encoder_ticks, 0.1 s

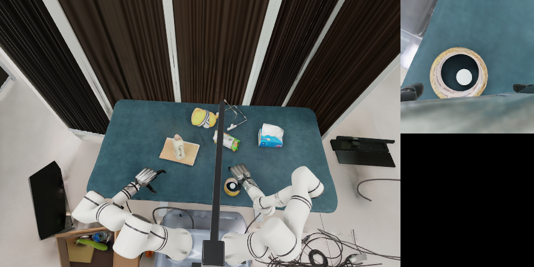R joints 54 -82 -2 -112 -31 68 -58, 361 -144 91, -8 26 -96, 91 42 4, 105, tips -21 60 147, -26 155 145, -30 75 86, -44 81 72, -61 76 63. L joints -25 -85 10 -58 102 75 -19, 330 268 76, -3 -67 -74, 91 -33 26, 102, tips 10 62 149, 17 155 151, 27 75 91, 37 80 75, 56 79 69. Camera -118 17 1271, 55 3 -84, 6 -100 0
2660,1120,2030,768,1691,2817,1386,105,-21,60,147,-26,155,145,-30,75,86,-44,81,72,-61,76,63,1758,1078,2160,1392,3209,2899,1833,102,10,62,149,17,155,151,27,75,91,37,80,75,56,79,69

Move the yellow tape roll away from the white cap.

2671,1081,2024,756,1722,2871,1337,105,-21,60,147,-26,155,145,-30,75,86,-44,81,72,-61,76,63,1758,1078,2160,1392,3209,2899,1833,102,10,62,149,17,155,151,27,75,91,37,80,75,56,79,69
